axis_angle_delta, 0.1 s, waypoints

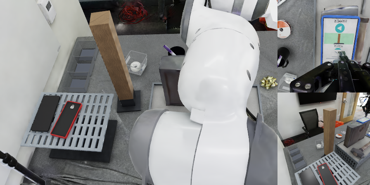R 604 -109 398, 0 6 -100, -100 -2 0, 1. Camera -10 4 1066, 55 21 -81, 13 -98 -16

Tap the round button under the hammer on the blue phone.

position: 0.2 -0.3 0.0; rotation: -0.90 0.37 -0.24 0.7; gripper: 0.0
